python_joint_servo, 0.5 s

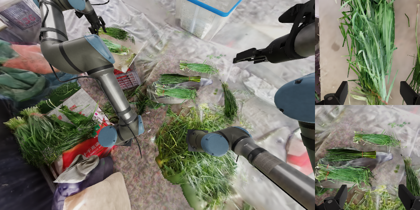R joints -72 -55 -112 -78 84 14, 376 -350 616, 47 2 -88, 4 -100 0, 88. L joints -64 -138 -39 -94 90 -48, 783 531 401, 0 0 -100, 96 -27 0, 87. Camera 51 9 946, 28 4 -96, 7 -100 -2
right.servo_j([-1.257, -0.954, -1.948, -1.361, 1.460, 0.247])
right.gripper.move(0.088)
left.servo_j([-1.121, -2.416, -0.675, -1.645, 1.564, -0.844])
left.gripper.move(0.087)

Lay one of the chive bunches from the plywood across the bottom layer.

left.servo_j([-1.104, -2.432, -0.661, -1.643, 1.563, -0.871])
left.gripper.move(0.088)
